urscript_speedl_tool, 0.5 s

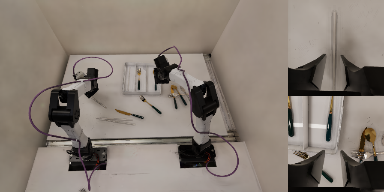R 113 841 618, -6 84 54, 99 1 10, 35. L -350 893 558, -50 79 36, 58 0 81, 30. Camera 954, 1 86 52, 100 -1 0

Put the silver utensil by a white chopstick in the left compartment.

speedl(in_tool([-0.062, 0.121, -0.044, 0.12, -0.03, -0.21]), a=5) # right
rq_move(141) # right
speedl(in_tool([0.000, 0.000, -0.002, 0.00, 0.00, 0.00]), a=5) # left
rq_move(160) # left
